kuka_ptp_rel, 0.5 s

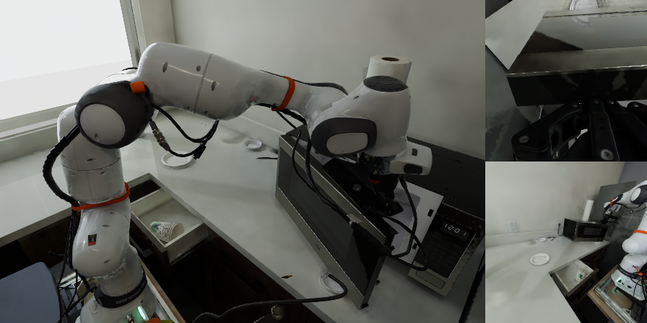R joints -27 6 -16 -103 8 123 -21, 501 -421 276, 22 -11 -97, 42 91 0, 0. Camera -76 -587 751, 56 64 -53, 75 -66 0

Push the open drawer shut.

PTP_REL {A1 -0.41, A2 -9.58, A3 0.31, A4 -10.30, A5 -4.41, A6 -0.87, A7 1.36}
GRIP(0.3)
